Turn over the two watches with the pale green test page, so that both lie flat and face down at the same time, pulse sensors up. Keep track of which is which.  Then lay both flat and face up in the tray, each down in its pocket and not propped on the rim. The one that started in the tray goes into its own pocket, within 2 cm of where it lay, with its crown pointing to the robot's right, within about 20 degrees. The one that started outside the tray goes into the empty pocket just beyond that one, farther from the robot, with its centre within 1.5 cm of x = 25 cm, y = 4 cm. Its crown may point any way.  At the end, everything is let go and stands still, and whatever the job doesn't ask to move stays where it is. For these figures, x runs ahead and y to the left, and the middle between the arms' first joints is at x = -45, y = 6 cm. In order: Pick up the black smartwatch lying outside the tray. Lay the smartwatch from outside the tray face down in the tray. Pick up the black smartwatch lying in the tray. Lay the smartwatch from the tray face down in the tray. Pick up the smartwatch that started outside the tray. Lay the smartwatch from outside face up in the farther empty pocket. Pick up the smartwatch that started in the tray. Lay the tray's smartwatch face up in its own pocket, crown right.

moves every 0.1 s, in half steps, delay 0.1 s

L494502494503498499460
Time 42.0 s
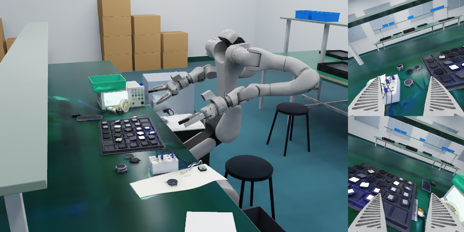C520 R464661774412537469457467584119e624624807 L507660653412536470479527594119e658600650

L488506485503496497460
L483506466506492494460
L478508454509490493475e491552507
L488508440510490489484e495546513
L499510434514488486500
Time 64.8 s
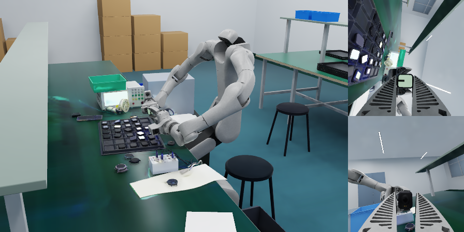C520 R466652695506475403402514490050e515644832 L465655691449494586484403484040e564604620

R504502495
R506502496
R503502497
hold
hold
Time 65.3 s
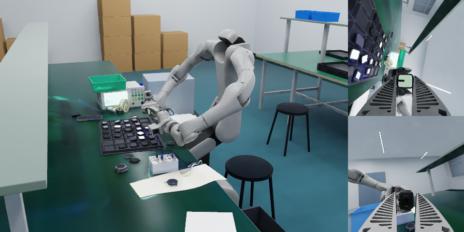C520 R466652694507475403402514489050e515644832 L465655691449494586484403484040e564604620

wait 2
R500500500500500500473
R500500500500500500473
R500500500500500500487
R502500501500500500489
R502500501500500500489
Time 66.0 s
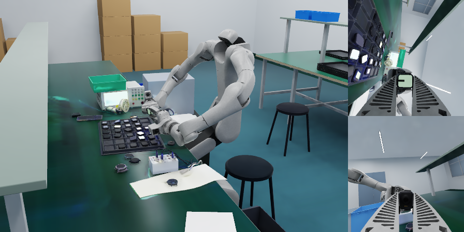C520 R466652694507475403402514490035e514644832 L465655691449494586484403484040e564604620

R502500501500500500489
hold
hold
L500500500500500500514
L500500500500500500513
L500500500500500500510
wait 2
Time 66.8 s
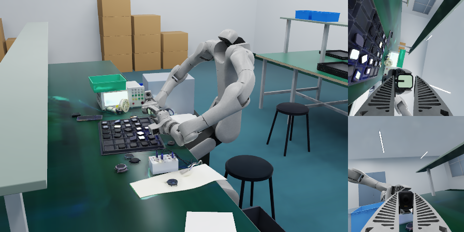C520 R466652694507475403402514490035e515644833 L465655691449494586484403484050e564603620

hold
R498500506 L502502494
R498500510 L504502489
R493500519503502499490 L509506482494502498500
R489500526504502499490 L511508476492502497500
R476506519512504496490 L510512478481506495500
R468508512519504494490 L510516484471510492500
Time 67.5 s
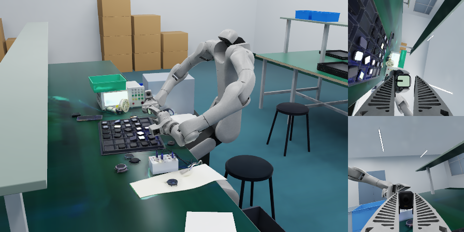C520 R466654698506480402402516491035e514640836 L466657687450500587483402490050e565600620

R461506501526504492490 L506512496461514490500
R456508492532504493490 L507512505455516488500
R457508489534504493490 L506510506453518489500
R457508489534504493490 L509512505453520489500
R463510491537504492490 L510512508450522490500
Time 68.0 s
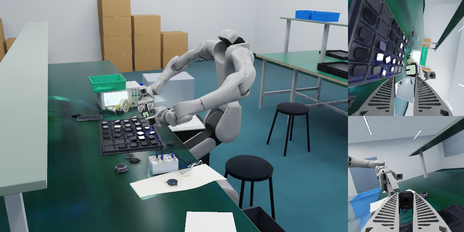C520 R458659696502507400403524499035e509630842 L468663687464539585473409530050e564588618

R468512495541502494490 L511512510450524492500
R475514497542502496490 L512514509449526494500
R478514501542502496490e461474479 L512518507447526493500
R492518505543500499490e459480472 L516522508446528495500
R507530509544498497490 L519522507447528500500
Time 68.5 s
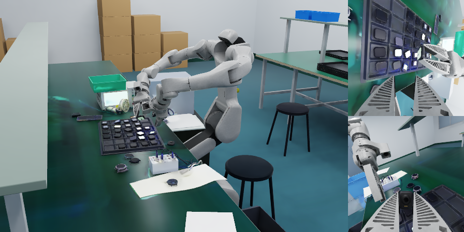C520 R453667697502548412405527512035e499620839 L474670688487578561479438576050e556573622

R520530516545498499490 L527526508448528502500
R526528522546498502490 L531530507450530503500
R548536532545498504490 L538536505452528508500
R558540540545498506490 L543540505455528511500
R571542545540496508490 L548540503461524513500e502472507
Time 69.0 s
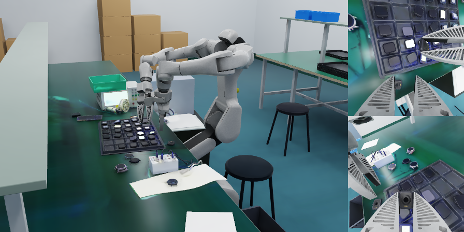C520 R461677704501576435404519522035e491617832 L482679689493595529500471596050e551565625

R574540548536496511490 L546538502467520516500e504474506
R578538550530498511490 L538528501474514520500
R577534547526498511490 L537528498478510520500
R568536542522498510490 L539528499484508515500
R559536536518498509490 L536526500487506512500e508496496
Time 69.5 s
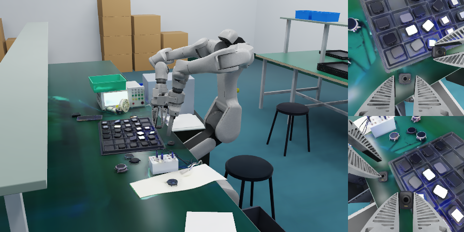C520 R479688717493591458403504524035e489617828 L493687689481598508514495599050e554563624

R541534521511498506490e501494504 L528520499490504509500e501486503
R528534512505500504490e504494508 L506502500494502511500
R500522500 L499498497496502505500
R496520499 L499500496e491476512
R501518498 L499502496e490466516
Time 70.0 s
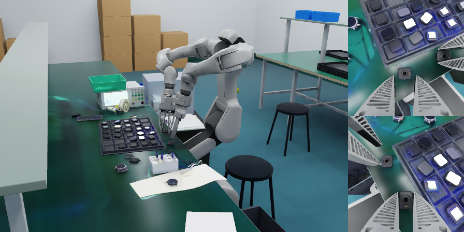C520 R485697720490592463403499524035e489617828 L498691689477597504516500599050e555562624

R503516499 L492494499
R501510498e498490506 L492494497
R501506498e496484505
R489492496 L503502497e493476512
R492494497 Le493476512
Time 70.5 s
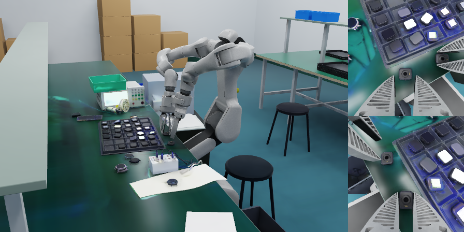C520 R486699720491593463403500524035e489617829 L497691689477597504516500599050e553558626

R497496497 L489494500
R497496497
R499498497
hold
hold
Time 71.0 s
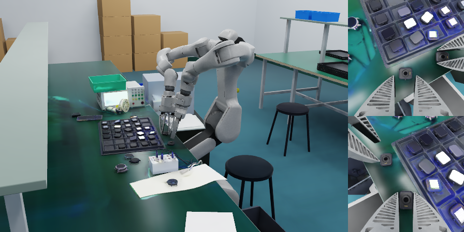C520 R486699720491592463403500524035e489617829 L497690689476597504516500599050e552557627

hold
hold
hold
hold
R500500500500500500514
R498500499500500500513
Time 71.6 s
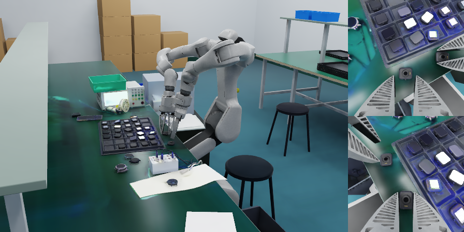C520 R486699720491592463403500524036e489617829 L497690689476597504516500599050e552556627

R500500500500500500510
hold
hold
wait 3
R499492502 L497506501
R500486500 L496512501
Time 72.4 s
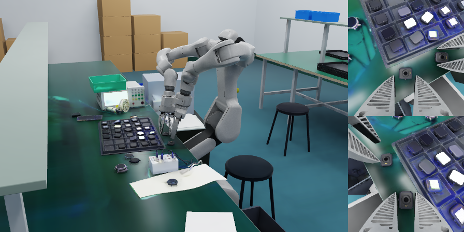C520 R486699720491592463403500524045e489616828 L496690689476597504516500599050e551556628

R500472500 L495524502500498500500
R500462500 L492534504e473500516
R496458499 L494540504e467500520
R496458499 L486534503
R496468499e488466504 L490526503
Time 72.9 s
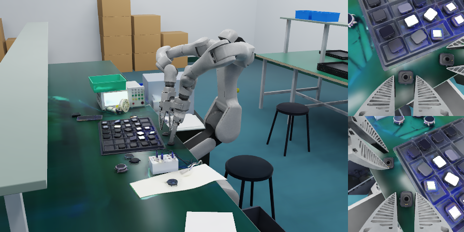C520 R486691720491592463403500525045e487612828 L493697689475597503515501599050e547558631

R497476501e492468505 L499522504
R497480497 L501514503
R501490498 L501510503e488488515
R504498499 L502506501e491486514
R504498499 L496496501
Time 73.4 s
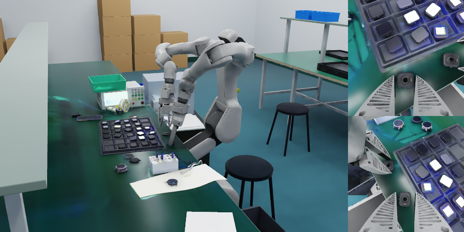C520 R485688720490592463403499524045e485608828 L493701689476597503516500599050e543558632

R504500499
R502500501
hold
hold
hold
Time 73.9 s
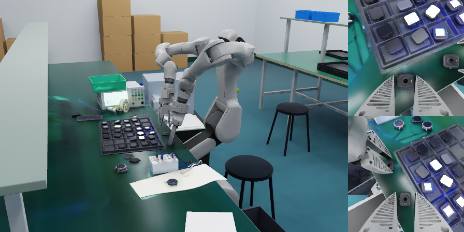C520 R485688720490592463403500524045e485608828 L493700689476597503515500599050e543557633

L500500500500498500477
L500500500500498500477
L500500500500500500488
L502502501500500500488
L502502501500500500488
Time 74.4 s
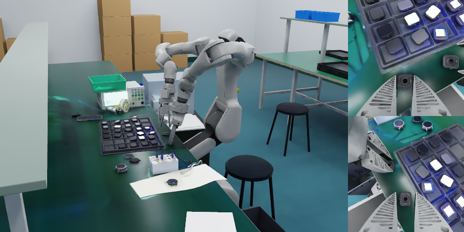C520 R486688720491592463403500524045e485608829 L493700690476597503515500599040e544557633

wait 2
L500494500
L500486500
L498468499
R500498500498500499500 L496454501502502501490
R492492497495504490500e502484511 L478446503506504506490
R481486495493508485500e503480516 L464442510510506512490e541468487
R456474492490516475507 L443448516516510521490e549488475
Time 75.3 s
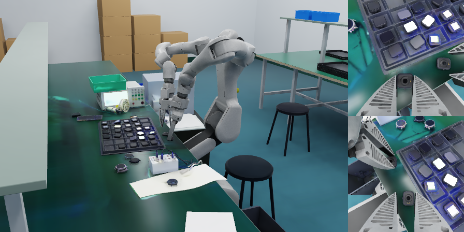C520 R486687720497592461404508526045e486607830 L489691691472596508517497599040e550554630

R450468490486522467507 L430454517521514525490
R443466494484526462500 L430462517526514527490
R446468495482526457500 L431464515526514529490
R449470499482528457500 L440466514526514527490
R455472501482528457500 L445468516529512525490
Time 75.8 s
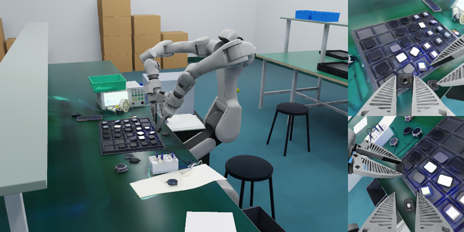C520 R475678717519582446420545540050e488605834 L472680696453582532534483593040e562558623

R462470499480528456500 L452468515529510525490e550556469
R464472500480528456500 L458468515529510525490e543556475
R465472502480528456500 L468472512527510525490
R467472503478530456500 L472472511527510525490
R473476505478530456500 L481470512527510525490
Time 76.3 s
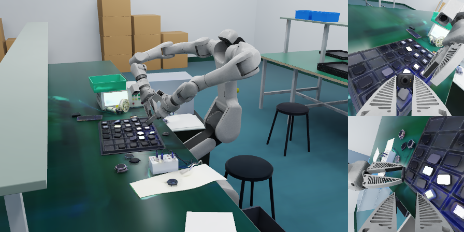C520 R467668716531559425455578542050e490609836 L461671701441559555549472582040e571569618

R476482508478528456500 L486472510526508522490
R478480509477526458500 L492472510526508522490
R479482510477526458500 L497472509525508524490
R483482511477528458500 L503472510525508524490
R485486512477528458500e525518520 L507472511523508523490
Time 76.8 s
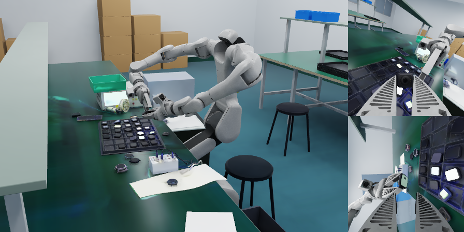C520 R462661717529528409497596529050e495614838 L459662704436531570562467571040e571579616

R484486513475526459500 L513472511523508523490
R479480511474526461500 L519472513523508523490
R485486512477524464500 L519478511521506518490
R491494512482520468500 L518482509518506515490
R495498509487514478500 L515486505513504511490
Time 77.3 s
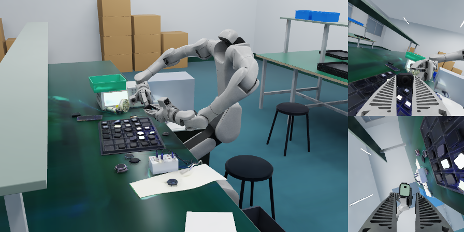C520 R458656720514500401533594504050e501619842 L462654706437505578572467561040e567589617

R500502506492508486500 L511492504508502507490
R499502504496504492500 L506496502
hold
hold
hold
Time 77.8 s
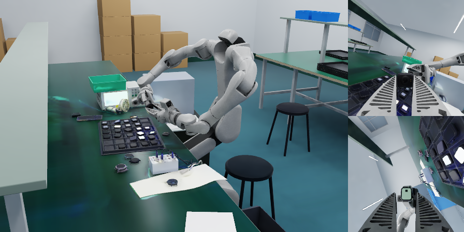C520 R458656721510496401539592500050e503620843 L464653707438501578574468559040e566592618

hold
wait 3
R503500491
R504498482
R511498464503500499500
R513496452
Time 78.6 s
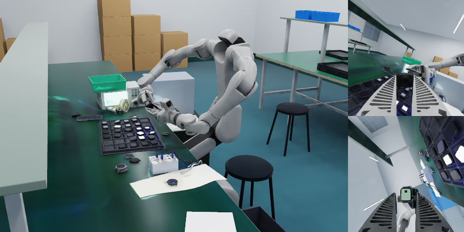C520 R459656717509496401541591500050e502621843 L464653707438500578574468559040e566592618

R513494452
R510494455502498501500
R507496469
R505494481
R501498492
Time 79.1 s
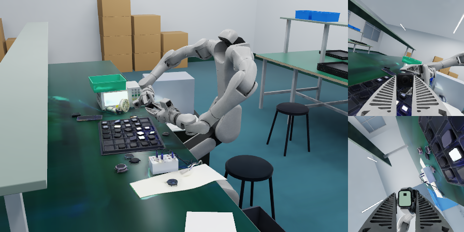C520 R461655709510497401541591501050e502621842 L464653707438500578574468559040e565592618

R499498496 Le491496501
Le491496501
L497496501
hold
hold
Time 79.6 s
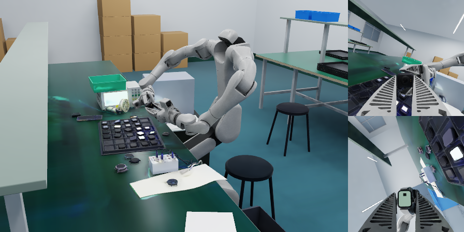C520 R462655708510497401541591501050e501621842 L464653707438500578574468559040e565591618

hold
hold
hold
hold
hold
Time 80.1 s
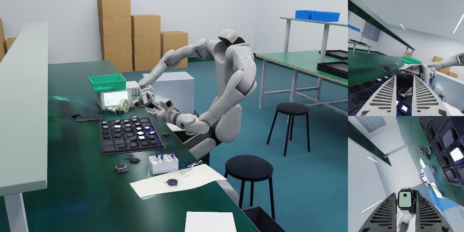C520 R461655708510497401541591501050e501621842 L464653707438500578574468559040e564591618

R502500501500500500472
R502500501500500500472
R502502501500500500487
R502502501500500500488
R500502500500500500488
R500502500500500500488
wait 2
L500500500500500500514
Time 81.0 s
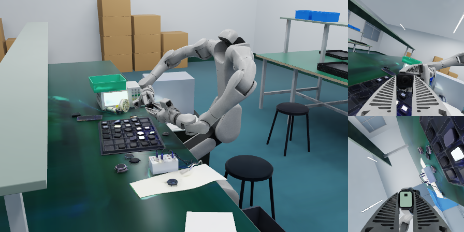C520 R461654708510497401541591501036e501621842 L464653707438500578574468559040e564591618

L500500500500500500513
L500500500500500500510
hold
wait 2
R498500506 L504500495
R496502511 L507500492
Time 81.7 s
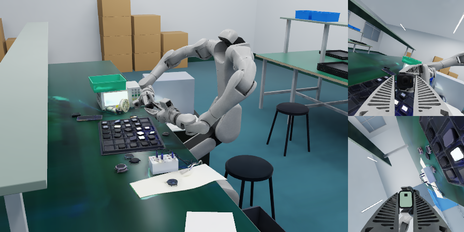C520 R461655708510497401541591501036e501621841 L464653707438500578574468559050e565591618

R487504519504498501490 L513502488499500497500
R477506522507498505490 L517504487496502494500
R459508513519492513490 L515510501492502486500
R449510507527488520490 L508514514489502479500
R431502492533486527490 L500522530482502472500
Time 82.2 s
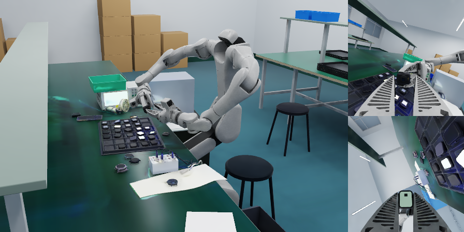C520 R453660712516515402531593519036e495617836 L466656706438513578570463561050e569585617

R427506480540484531490 L495526538477502470500
R424502470540484536490 L499528542473502469500
R426500469539486538490 L502530541473500469500e479432510
R431506468539488540490 L511532540471500468500e467432514
R429510466540490542490 L513530539468500471500
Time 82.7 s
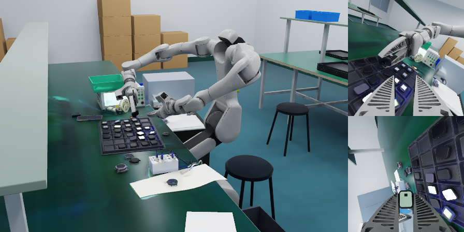C520 R438665707517551416502586552036e484608825 L465664714444543571558459570050e567572618

R434518465540494542490 L522534533467500473500
R437518462540496542490 L529540532465498472500
R443522462540498542490 L535542528465496474500
R447522459540500542490 L542544526464496476500
R454526458540504542490 L548548520462494476500
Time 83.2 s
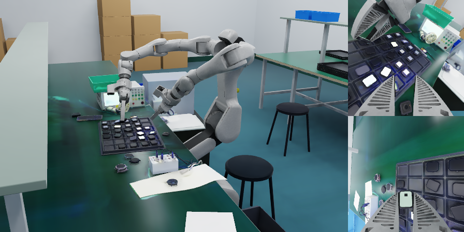C520 R422674700495581442475556579036e477599812 L470674720454573551544469584050e554559627

R458526457540506542490e486498433 L551550517462494476500
R463530455539508540490e488506415 L557550512461492477500e422484563
R470538453538512537490 L560550509461488479500e422496569
R479538458537512533490 L567554508467488479500
R485530458533512527490 L557546508472490483500
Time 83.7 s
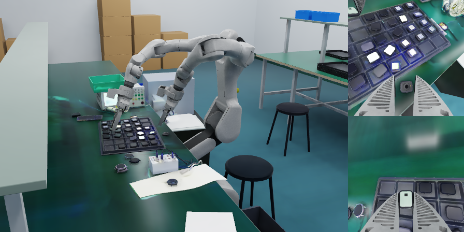C520 R412683692461589475471514595036e475598794 L483685721466592518528492596050e537552642

R490520469521508518490e509488412 L538532507481494489500
R496514475513504511490e507480439 L525520507488496493500e469478563
R492492482504502508490 L511510504494498498500e484476543
R498490489
R500496500
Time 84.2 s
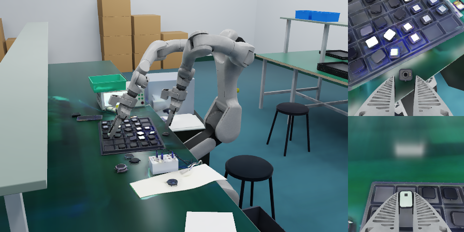C520 R410687688451586487474500597036e476597779 L488690721470595507524500597050e528550654

R499496502
R499496502 L503502503
hold
hold
hold
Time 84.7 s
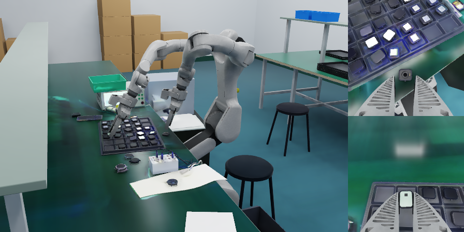C520 R410687688451586487474500597036e476597779 L488690722470595507524500597050e528550655

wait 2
R496506499 L498506499
R492512497 L496512501
R489524494501502498490 L491524501e486498527
R489534494e505494474 L489534502e481500536
R491538495e505492474 L483532505
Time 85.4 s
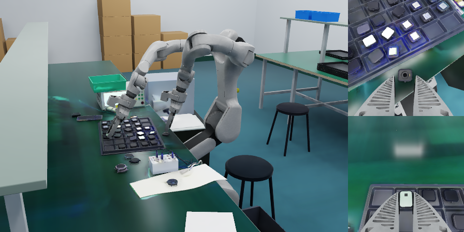C520 R408692689452587489476499597036e477598777 L487695722471595508525500597050e526551657

R481520487 L483534505
R489518490 L490530503
R501522496 L495522502
R503516497 L497512501e495494519
R501510498e501488492 L497506501e496488522
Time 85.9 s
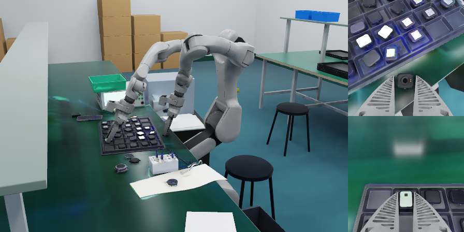C520 R406695687452587488476500597036e478599774 L485701722471595508525500597050e523553661

R501506498e500486494 L494498500
R500500500 L500500500
R500500500500500500490 L500500500
hold
hold
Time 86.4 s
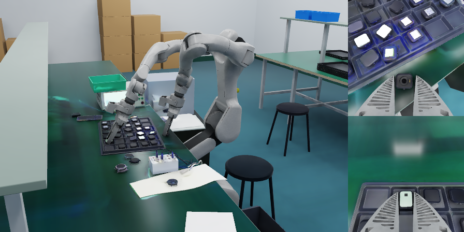C520 R406697689451587489476499597036e478599774 L485701723470595508525500597050e523552663

R505502498
R503502497
R503502497
R503502499500500500514 L500500500500500500477
R503500499500500500510 L500500500500502500477
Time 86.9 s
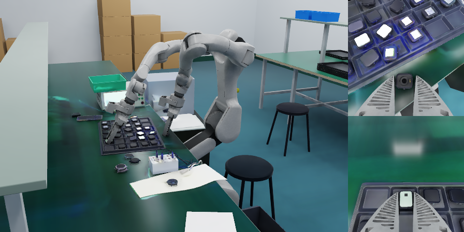C520 R406697688452587489476499597037e478599774 L485701723470595508525500597040e523552663

R501500498500500500508 L500500500500502500488
L500500500500500500488
L500500500500500500488
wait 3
R500494500 L500492500
R501488498 L498486499
R501468496 L498470499
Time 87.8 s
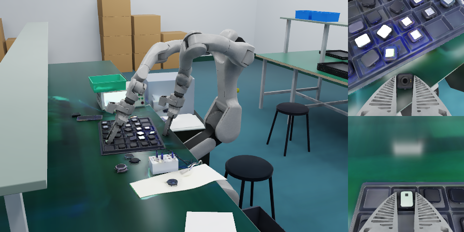C520 R407697688452587489477499597043e477597775 L484699723470595508525500597040e524551662

R501452492497498501500 L501458498
R501444496492498499500e485448531 L492448497503502503490
R502444505487498500500e480444548 L484446496508504507490
R502442518477496498508 L472446501517506512490
R512454530470496495508 L464450500523506519490
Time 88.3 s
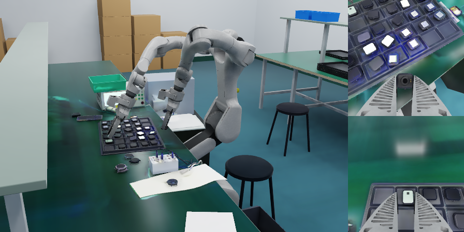C520 R410686688455587480474508596046e475590786 L481688723466593514528495596040e531546655

R518458549463496491506 L458450499531508526490
R526460556458494487500 L451446501536508530490
R530460564453494483500 L451444499540506531490
R537460567453492478500 L449442499542506532490e579568395
R541460568454492475500 L455444496542504532490e579582405
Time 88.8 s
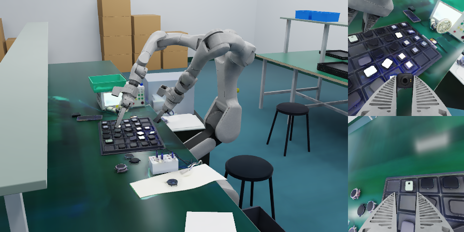C520 R419677700470578446472547584050e479589819 L470675724447573544542477588040e545552636

R543460564455494471500 L460454488542502532490
R546462561458494470500e560538586 L464456487539504533490
R550468561458496468500e554540567 L468460484537504533490
R554478562460496464500 L476466483536502530490
R553474558462496463500 L482472481534502529490e518594481
